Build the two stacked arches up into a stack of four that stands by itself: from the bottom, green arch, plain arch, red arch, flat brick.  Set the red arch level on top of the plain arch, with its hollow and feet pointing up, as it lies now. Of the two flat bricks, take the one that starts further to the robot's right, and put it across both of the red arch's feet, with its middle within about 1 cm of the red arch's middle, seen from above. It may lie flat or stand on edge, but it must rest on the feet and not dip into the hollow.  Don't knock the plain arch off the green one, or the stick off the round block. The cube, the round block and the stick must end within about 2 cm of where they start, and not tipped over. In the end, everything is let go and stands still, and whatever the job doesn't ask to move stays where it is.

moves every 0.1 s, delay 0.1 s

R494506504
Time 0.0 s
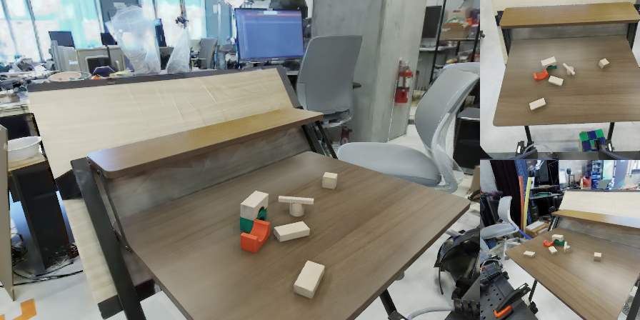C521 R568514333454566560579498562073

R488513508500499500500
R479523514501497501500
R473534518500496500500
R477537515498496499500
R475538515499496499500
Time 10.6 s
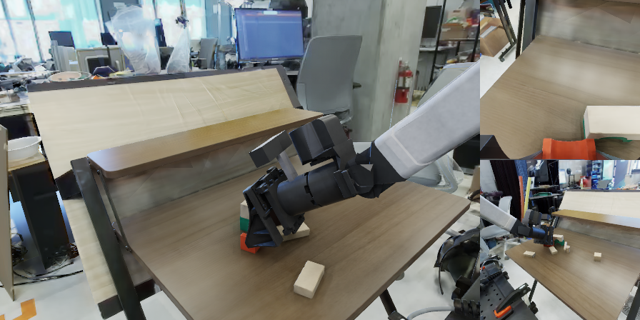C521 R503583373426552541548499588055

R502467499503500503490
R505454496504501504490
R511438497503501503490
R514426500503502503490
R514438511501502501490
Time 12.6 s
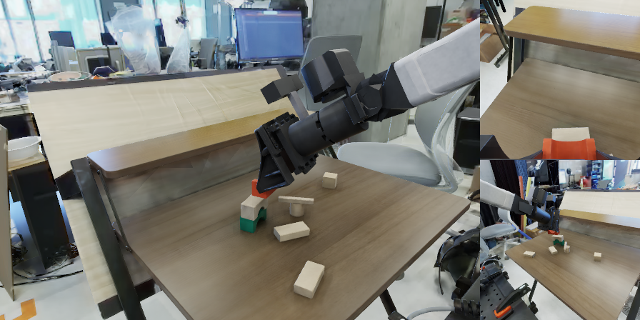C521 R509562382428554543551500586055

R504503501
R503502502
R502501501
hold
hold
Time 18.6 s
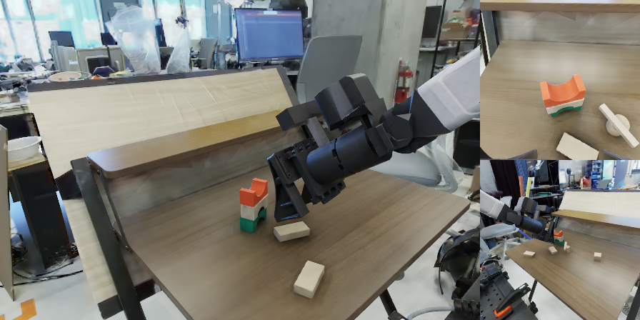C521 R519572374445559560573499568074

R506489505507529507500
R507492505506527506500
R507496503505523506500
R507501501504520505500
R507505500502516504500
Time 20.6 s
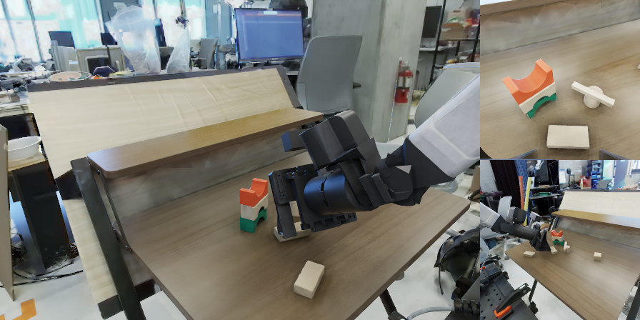C521 R523578372471552580594500535074

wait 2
R499498500
R499498500
R499498500
R498499506
R497499511501501501500
R497499512
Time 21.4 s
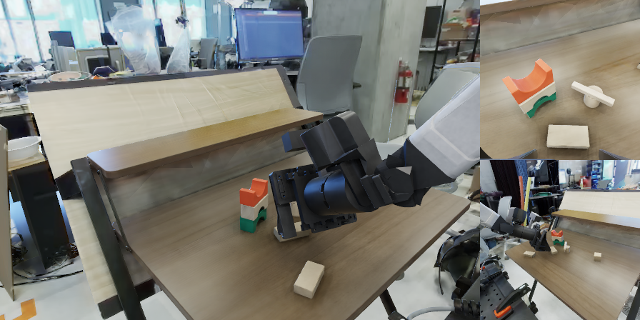C521 R522578372471552580594500534074

R496501513
R497503513
R497504514500501501500
R499504513
R500505513
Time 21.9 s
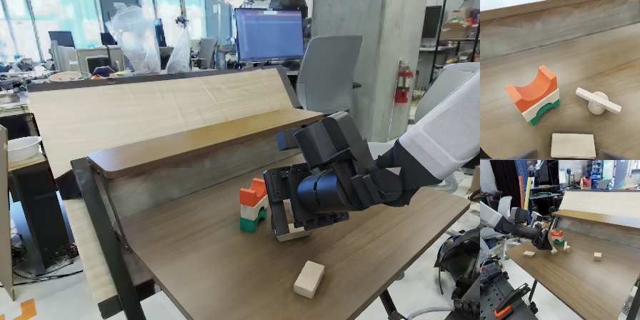C521 R520578375470550581594501534074

R501506513500502500500
R501506512
R502505509
R503503508
R503501508
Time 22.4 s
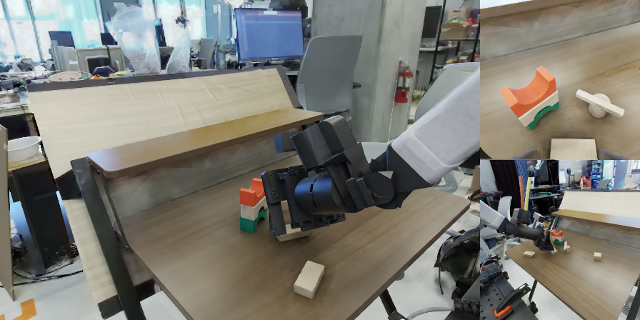C521 R519580376470550581594501534074

R502501508
R503502506
R503503503
R502504499
R500503498
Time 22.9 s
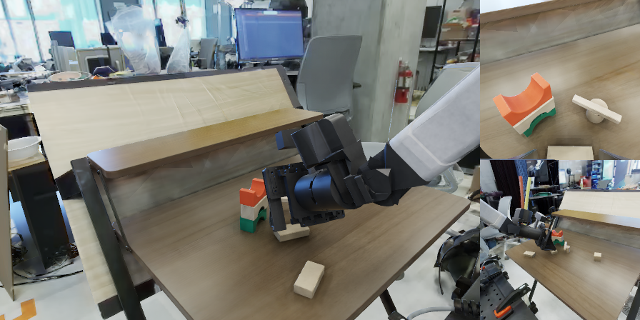C521 R520580379471549582595501532074

R500502498
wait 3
R499501500
R499504500
R498507500
R499509500499499500500
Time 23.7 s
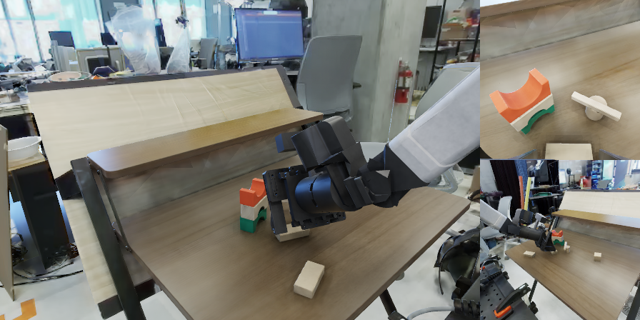C521 R521582378472551581595500532074

R498508500
R497505501
R497502502
R497501502500499501500
R497500502
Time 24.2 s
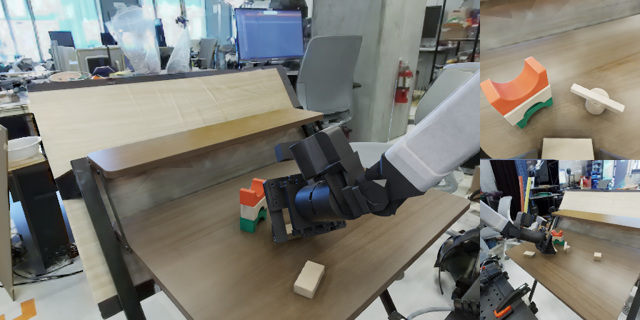C521 R521585378473552581595499532074

R497499502
R498499501500499501472
R498500500500499501472
R498500500500499501485
R499500500500499501491
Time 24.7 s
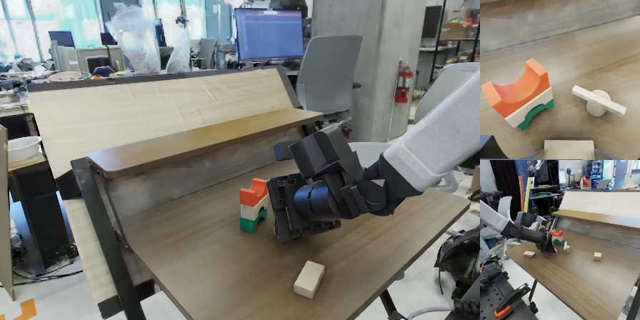C521 R520585378472552581595500533056

R499500500500500500491
R499500500500500500491
R500491500501500501490
R500482500502500502490
R500468499503500504490
R501454499505500505490
R501445499505493505490
R498438501505486504490
R497443503504480502490
R497452502503476499490
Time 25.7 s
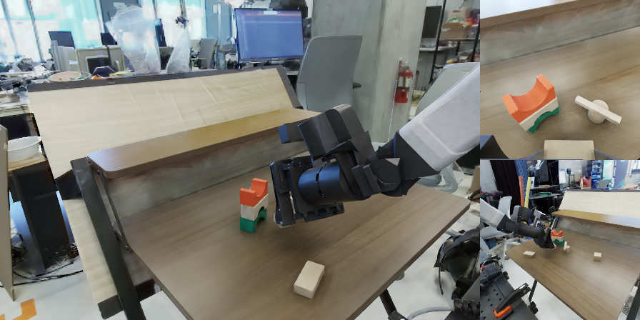C521 R520575378464549579592504539056

R495465498501473496490
R492472496500472495490
R487471497500470495490
R483466500502470497490
R481467502502471497490
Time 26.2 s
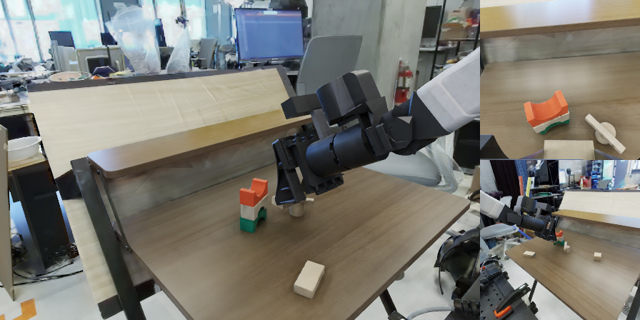C521 R518565381442552563575503566056

R483476501502474497490
R486489498500478496490
R491504494498483494490
R495512493497488493490
R496511494497491494490
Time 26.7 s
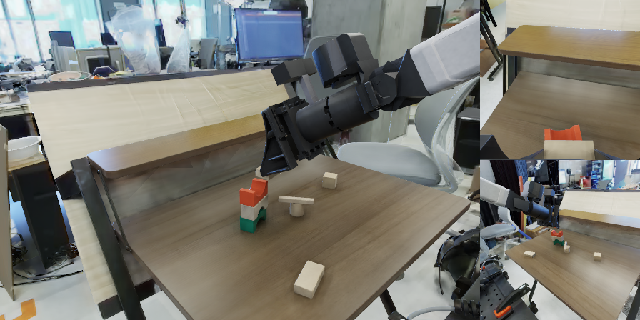C521 R511556384429549550558501581056

R496505497499493496490
R494499501500493497490
R495497501501495498490
R498498501501496498490
R502501499500498498490
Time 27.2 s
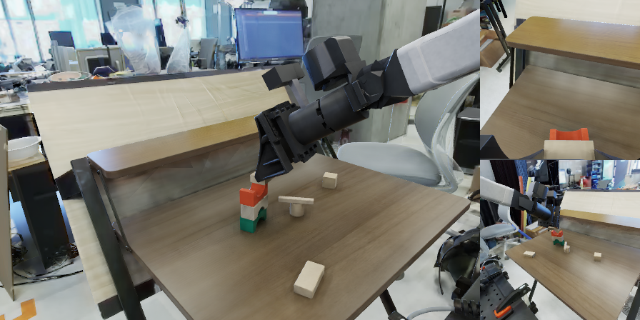C521 R509557384426552544552502586056

R502502499
R502500500
hold
hold
hold
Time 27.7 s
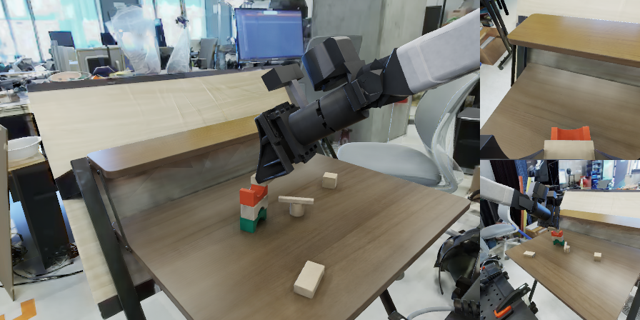C521 R509558383427553542551502586056

hold
hold
hold
hold
R495499504501499501490
R490499507502499501490
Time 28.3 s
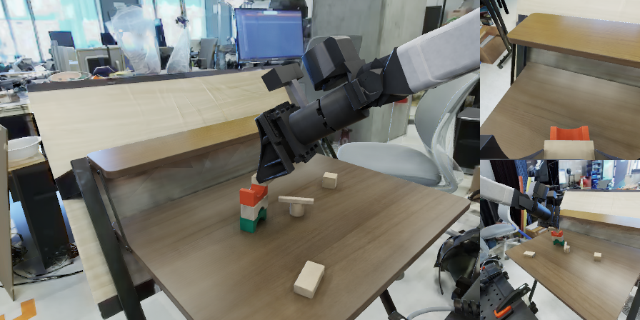C521 R509558383427553542550501586056

R486501510503499502490
R486505508
R489507503
R492510500
R495511498
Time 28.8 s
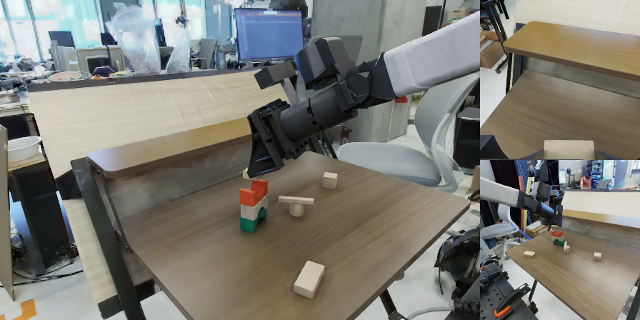C521 R505558388425550544550499587056

R495510498
R496510499
R496510499
R496508498
R496507499500499500490
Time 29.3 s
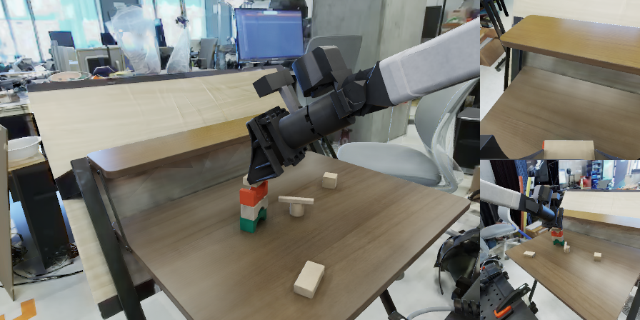C521 R505561388426552543550500587056

R496507499
R495506499
R495504498
R495502498
R495501498
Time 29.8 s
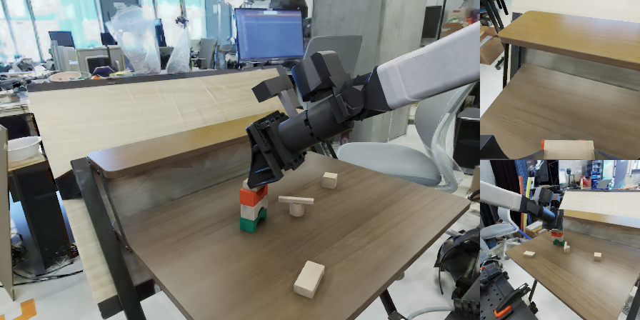C521 R505563388426552543550500587056

R495501498
R495501498
R496501499
R496501499
R496501498
R497501498
R498501498
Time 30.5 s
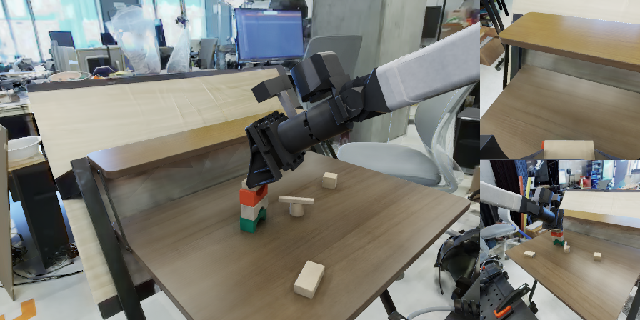C521 R505563388425551543549500587056

hold
hold
hold
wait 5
R501501500499501500520
R501501500499501499520
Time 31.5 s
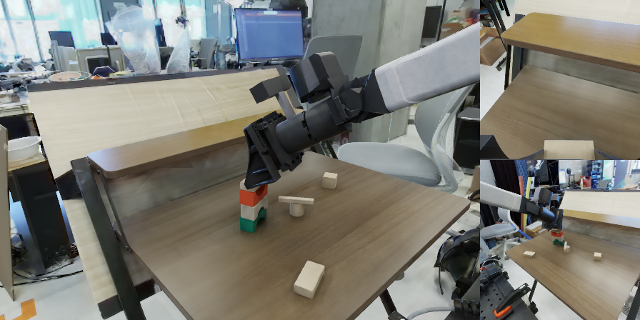C521 R504563387425551542549499587057

R501501500499501499516
hold
hold
hold
hold
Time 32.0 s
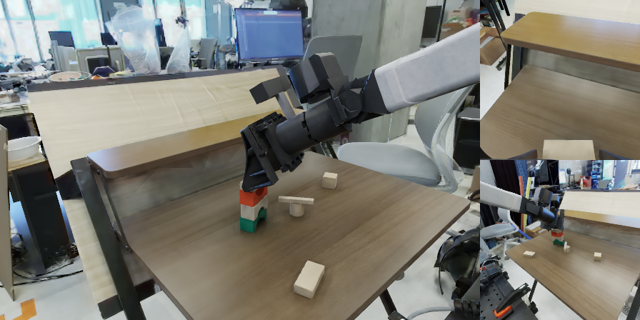C521 R504563387425551542549500587075

R501489501501500501500
R501479500502500502500
R502467500504500503500
R502454499505500504500
R509446495505501504500
R515440491505501504500
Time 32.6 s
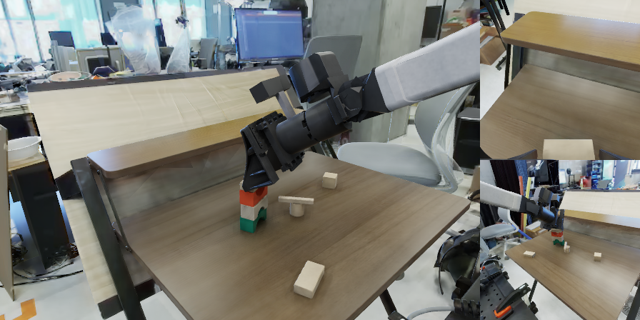C521 R505561387425551543549499587075

R520447489504502503500
R521457488503502502500
R524470488501502501500
R525479490500502500500
R524480493500503500500
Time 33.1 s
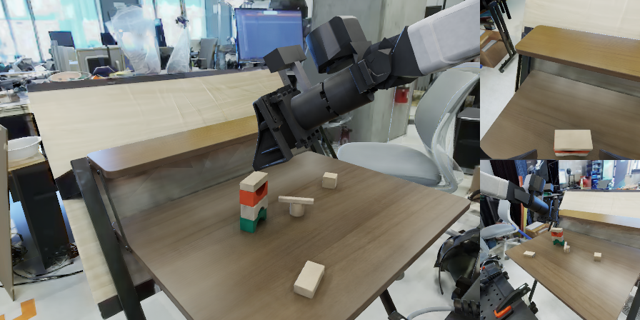C521 R510551382426551543550499587075

R517478497
R514476496502502502500
R513476495502501502500
R514477494
R514476496502502502500
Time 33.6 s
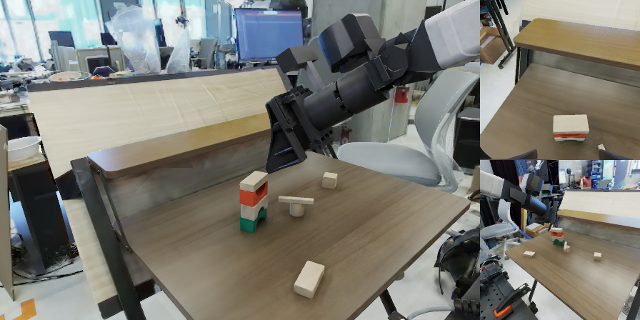C521 R515551379427554543551500586075

R514476496502502502500
R514476496502501502500
R513477496503501502500
R511478497503501502500
R508480498503501502500
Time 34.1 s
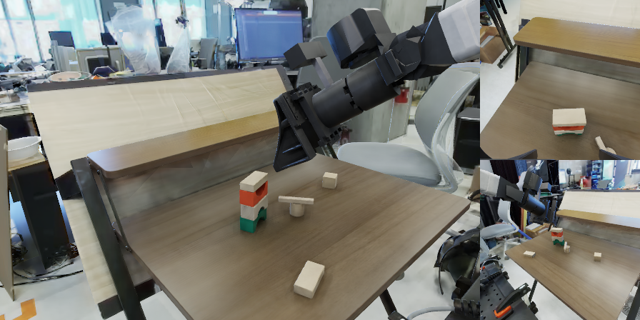C521 R518550378428554543552501585075

R506479500503501502500
R505479500503501502500
R505479500503501502500
R505481500503501502500
R504487501
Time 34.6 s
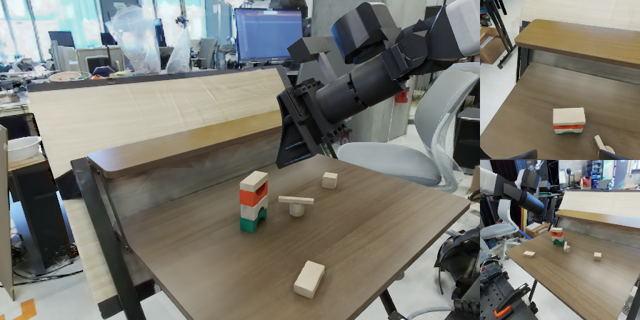C521 R519546378428553545552500585075

R503495501
R501503501
R500506500
R499504500
R498503501
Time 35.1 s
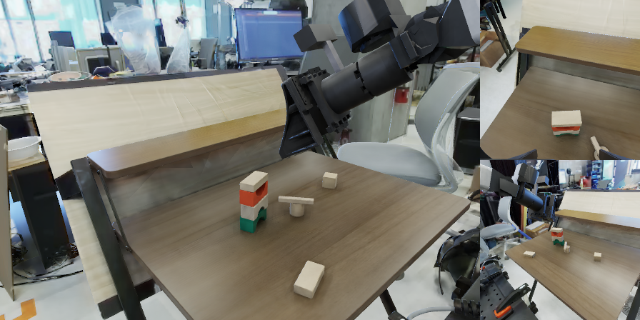C521 R520544378428552546553499585075

R498503501
R499503501
R498503501
R498503501
R499503500
R499503500
R499503500
R499503500
R499504500
R499503500
R499503500
R499502500
hold
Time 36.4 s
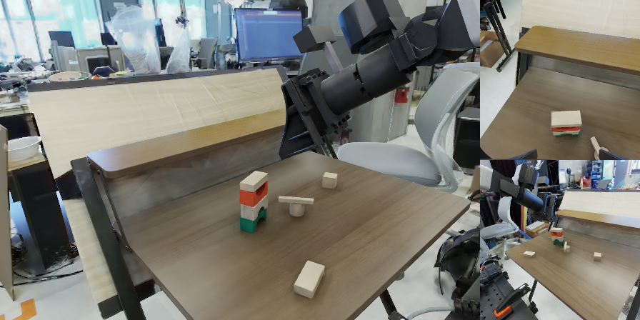C521 R520545378428552546553499585075

hold
hold
hold
hold
hold
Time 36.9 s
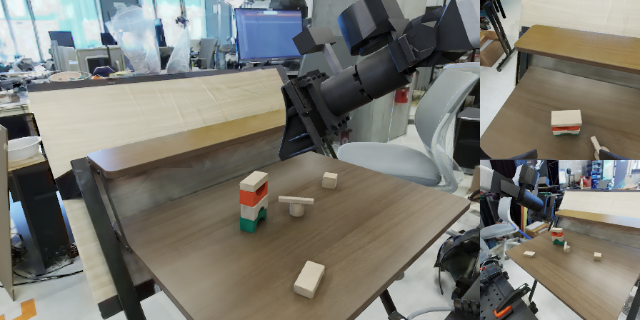C521 R520545378428552545553499585075

done
